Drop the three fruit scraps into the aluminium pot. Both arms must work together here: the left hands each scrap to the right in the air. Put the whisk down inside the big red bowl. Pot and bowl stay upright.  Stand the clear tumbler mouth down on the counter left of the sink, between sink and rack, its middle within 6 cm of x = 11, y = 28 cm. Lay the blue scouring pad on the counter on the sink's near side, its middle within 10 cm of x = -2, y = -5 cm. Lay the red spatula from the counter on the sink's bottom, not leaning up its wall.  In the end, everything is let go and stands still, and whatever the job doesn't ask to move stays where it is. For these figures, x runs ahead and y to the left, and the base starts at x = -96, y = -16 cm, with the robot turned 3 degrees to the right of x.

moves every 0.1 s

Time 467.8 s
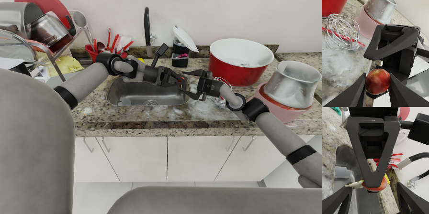C545 R514591375410506544524422558058e592592274 L516590373595530501519444420028e428563297

R500499500500500500490 L498498505
R500499500500500500495 L498498505
R500499500500500500490 L498499503
R500499500500500500490
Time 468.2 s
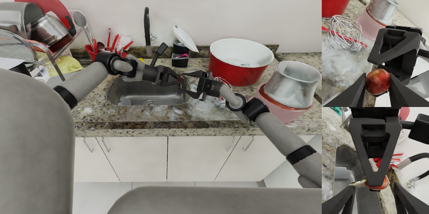C545 R513591375410506544524422558047e592592274 L515590374595531503520445419028e428563297

R500499500500500500490
R500499500500500500490
R500499500500500500490
R500499500500500500490
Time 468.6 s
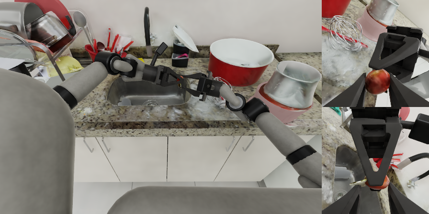C545 R513591375410506544524422558034e592592274 L515590374595531503521445419028e428563297

R500499500500500500490
R500499500500500500490
R500500500500500500490
R500500500500500500490
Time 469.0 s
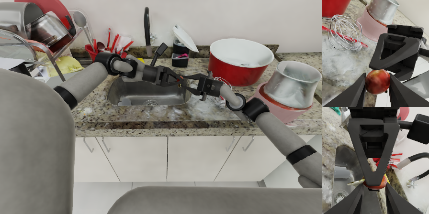C545 R514590375410505544524422558028e592592274 L515590374595531503521445419028e428563297

R500499500500500500495
R500499500500500500495
R500499500500500500495 L500498501500500499528
R500499500500500500505 L500499500500500499528
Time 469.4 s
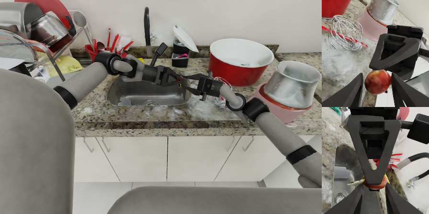C545 R514590375410505544524422558028e592592274 L515590374595531503521445419045e428563297

L501499499500501500519
hold
L502500499
L502499499
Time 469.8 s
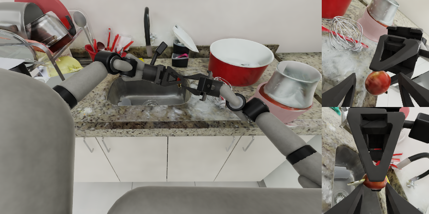C545 R514590375410505544524422558028e592592274 L515590375595531504521445419055e428563297

hold
R509497504498501500500 L496499500
R517494508497502500500 L491498501
R526492513495504500500 L484498502
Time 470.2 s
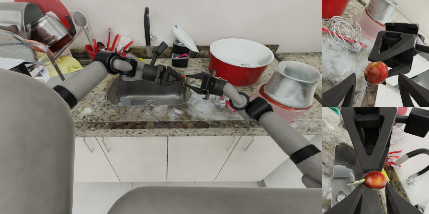C545 R518590377411506545526425560028e593590274 L515589374595530502519445419055e428562297

R529490515494504499500 L479498504
R531489515494504499500 L474499506501498502500
R531488515494504499500 L475499506501498502500
R531489515494504500500 L476500505501498504500
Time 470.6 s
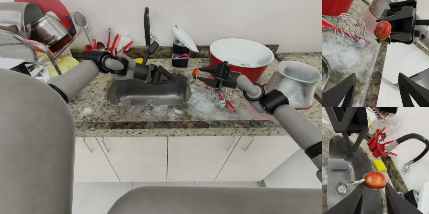C545 R530586382414510549529430565028e598586274 L507590376595532503522445419055e425560295

R531490516494504500500 L476500505500498505500
R532491516494504499500 L476502504500497506519
R531490516494504499500 L476504504500497508519
R532489516494504500500 L477509502500496510512
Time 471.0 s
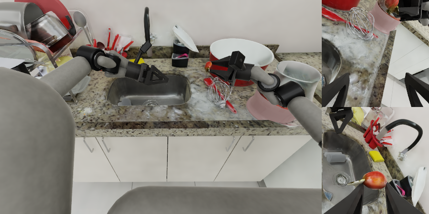C545 R542582388416514553533436569028e601581275 L499591378592540507528448419073e423557294

R532489515493504500500 L480509501500496511500
R533491513493504500500 L481512501500495512500
R533490512494504499500 L484512500500495512500
R534491512493505499500 L484513500500495512500
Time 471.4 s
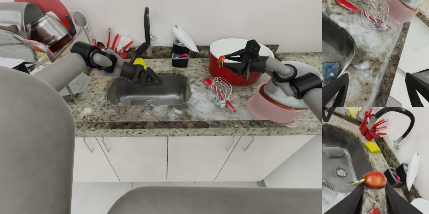C545 R555580392419519556537443573028e604577276 L492595379584552513540454421074e421554293

R534491511493505500500 L483513500500495513500
R535491509493505500500 L482512500500495513500
R535493507492505500500 L483511500500496512500
R536494505492505500500 L483512500500496512500
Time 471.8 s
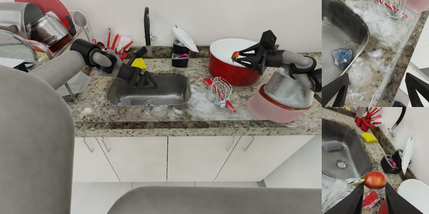C545 R568577395423525559542451576028e607572276 L487599379574565518552462424074e420552293

R536494505492505500500 L483513499500495512500
R536495503492505500500 L483512499500495512500
R536495502492505500500 L482511500500495512500
R537495500491506500500 L483511500500496512500
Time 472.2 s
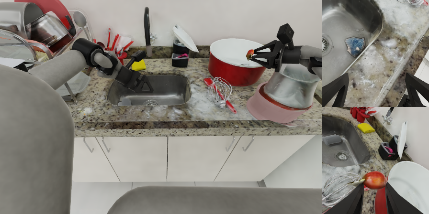C545 R582577395427532560547460578028e610567276 L481604380562575522562471427074e420551292

R537496499491506500500 L484511499500496512500
R536497497492505500500 L483512499500496512500
R536498496491506500500 L484511500500496512500
R536499494491506500500 L484511500500495512500
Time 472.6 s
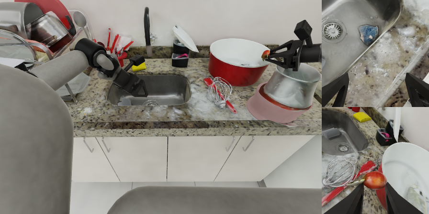C545 R596577394431539561554470579028e612562274 L474609380548584526570482431074e420550293

R535498493492506500500e505491497 L484510500500495512500e502505501
R536499492491506500500 L487511499500496511500
R532502491491505500500 L490510499500497509500
R521504493494503500500 L492506500500498506500
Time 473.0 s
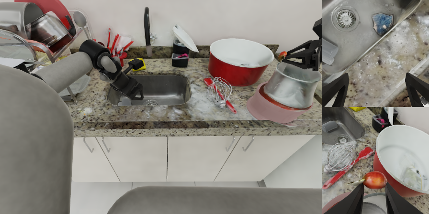C545 R609577390436546562559479578028e614558273 L469612380535589529575492434074e421552293

R517501494496503501500 L494504500500498505500
R517501494495503501500 L495505499500498505500
R520501494495504500500 L495506498500498505500
R516501495496503500500 L496505499500499504500
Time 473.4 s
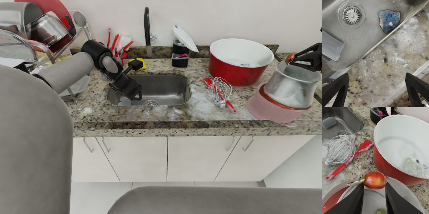C545 R615579388438550561562483577028e615556272 L467613381529590531577497436074e421552294

R512499496497502501500 L497504498499499503500
R511499497497502501500 L498504498
R508497498 L498502499
R507497498498501500500 L498502499500500502500
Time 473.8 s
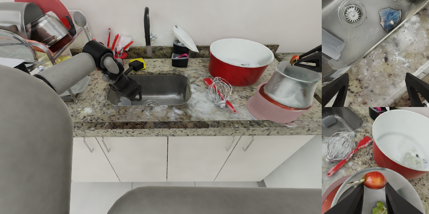C545 R619579387439551560564486576028e615555272 L467614381528591531577498436074e422552294

R508499497 L497503499
R509498498498502500500 L497503498499499502500
R506498499 L498502499
R503498499 L498502499
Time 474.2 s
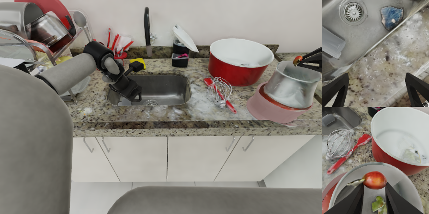C545 R621579386440553560565488575028e616554272 L467614380527591530577498437074e422553294

R502498500 L499501499
L499501499
L499501499
R500497500
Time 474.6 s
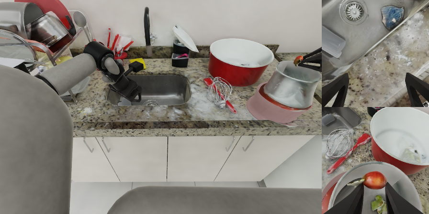C545 R622579386440553561565488575028e616554272 L466615380526592530578499437074e422553294

R500498500
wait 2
R500499500500500500537
R500499500500500500537
R500499500500500500527
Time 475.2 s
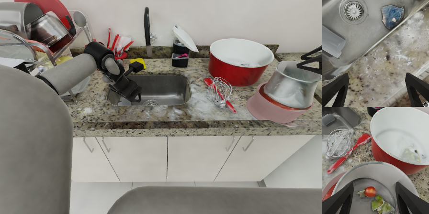C545 R622579386440553560565488575058e616554272 L466615380526592530578499437074e422553294

R500499500500500500508
hold
hold
hold
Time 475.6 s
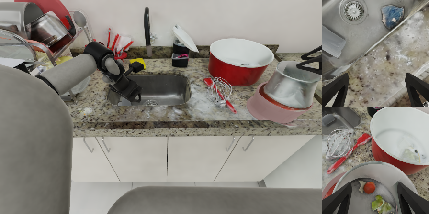C545 R622579386440553560565488575060e616554272 L466615380526592530578499437074e422553294

R490499500498501500500
R481498501496503500500
R470497502496504500500
R468500501495505500500
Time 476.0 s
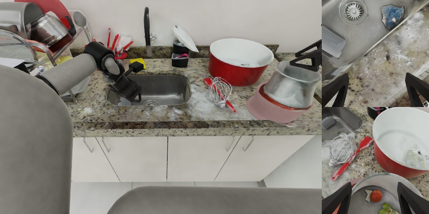C545 R613577387443555561569492572060e616553270 L466615380526592530578499437074e422553294

R466504500493506500500
R466502501494506499500
R466500501494505499500
R464497502495505500500
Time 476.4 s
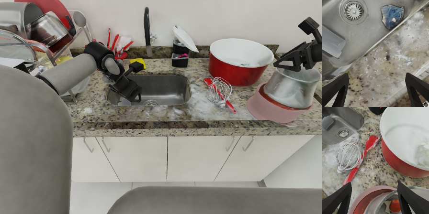C545 R601579387449562559575499566060e616552271 L466615380526592530578499437074e422553294

R464494503496505500500
R462496503495505500500
R464502501493507501500
R463503500494507501500
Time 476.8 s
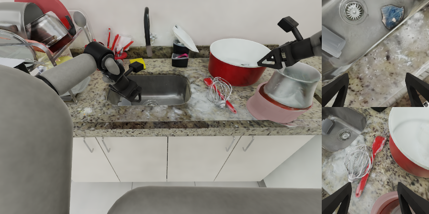C545 R588579388454567558581505558060e614554275 L466615380526592530578499437074e422553294

R466509497493507500500
R467515495492508500500
R473521494491509501500
R475524492492508501500
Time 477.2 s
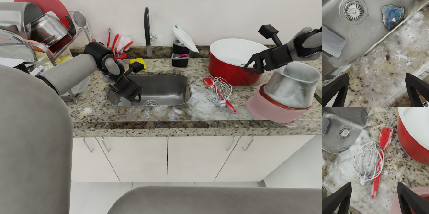C545 R577586386462574555588511546060e608562281 L466615380526592530578499437074e422553294

R482529490491508501500
R485533488491508501500
R490535488491508501500
R490534488492508501500e485524500
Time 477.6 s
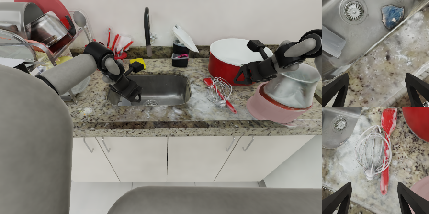C545 R572598382467580550592516535060e601572284 L466615380526592530578499437074e422553294

R493522492495505501500e493512499
R497519494495504501500
R498519494495505500500
R496521493495505501500
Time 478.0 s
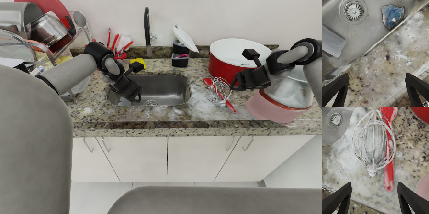C545 R570605379470583547594518528060e598578285 L466615380526592530578499437074e422553294

R495518493496504501500
R499511496497502501500
R498509497498502501500e498503499
R499509497498502500500
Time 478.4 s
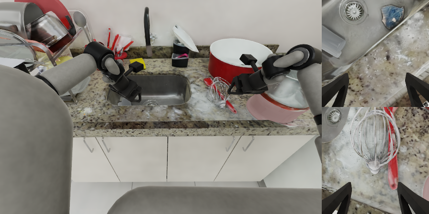C545 R569608378471585545595520525060e595581285 L466615380526592530578499437074e422553294

R499510497498503500500
R499512496497503500500
R497512496497502501500
R499510496498502501500
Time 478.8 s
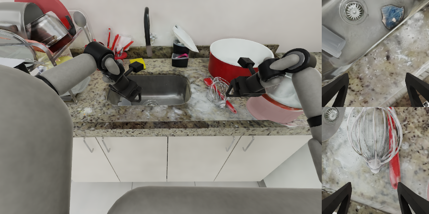C545 R568611377472586543596520522060e592584285 L466615380526592530578499437074e422553294

R501507497
R500505497e492507500
R500503498e493505501
R499502499
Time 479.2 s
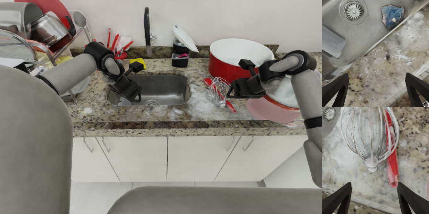C545 R569613377473586543596520520060e591585285 L466615380526592530578499437074e422553294

R498501499
R498501499
hold
hold
hold
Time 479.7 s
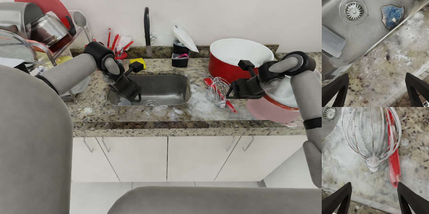C545 R569613377472586543596521520060e590586284 L466615380526592530578499437074e422553294

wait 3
R498507503
R495514507
R493522510
R495525512
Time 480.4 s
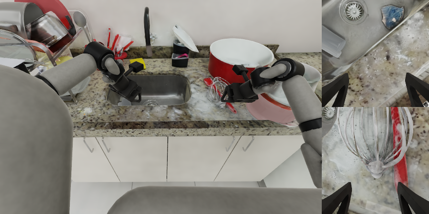C545 R565621379471586542595522520060e590586284 L466615380526592530578499437074e422553294

R496520513
R497516512
R499511511e494498507
R499509509e494499506
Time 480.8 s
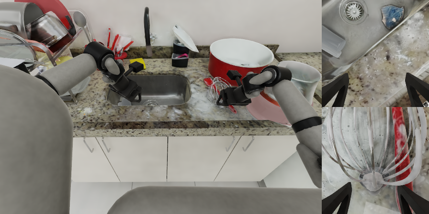C545 R564628382472586542596521520060e590585286 L466615380526592530578499437074e422553294

R496507507
R498508507
R499503506500501499460
R501500504500501499460
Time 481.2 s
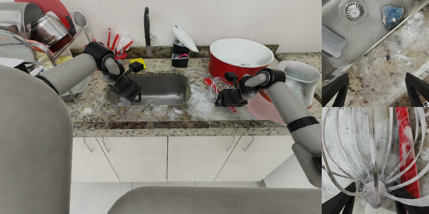C545 R562631384472586542596521520049e588585287 L466615380526592530578499437074e422553294

R501497503500500499460
R503497502500500499460
R503497502500500499460
R503497502500501499460
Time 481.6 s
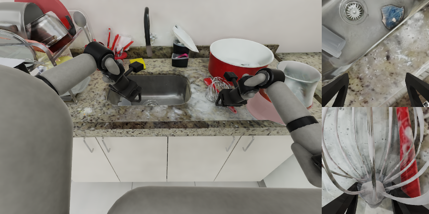C545 R562631384472586542596521520042e588585288 L466615380526592530578499437074e422553294

R502488502
R501480501
R503465505501499499490
R502452511503497499490
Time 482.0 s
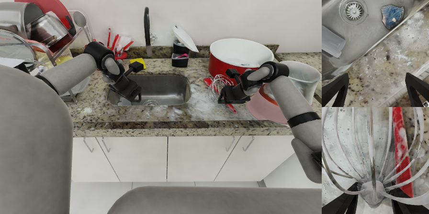C545 R564624384474588540596520520042e588582290 L466615380526592530578499437074e422553294

R507445518505496496490
R511445522505495494490
R515448522504494493490
R517449522503495492490
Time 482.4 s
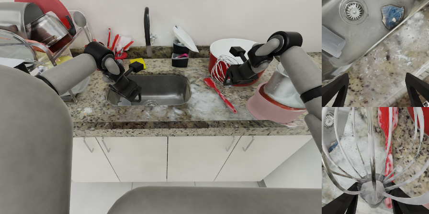C545 R566607391476587543595513527042e591570296 L466615380526592530578499437074e422553294

R519450521503496492490
R516450522504495493490e508439511
R513459518504496495490e506449506
R512466514504498496490
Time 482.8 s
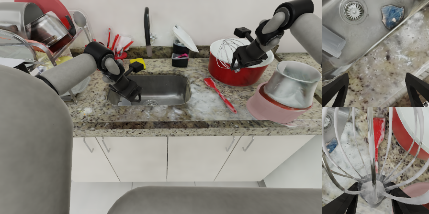C545 R572590398482588543594502534042e594549300 L466615380526592530578499437074e422553294

R507481508503500498490
R502493503
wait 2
B505502501
B510503501
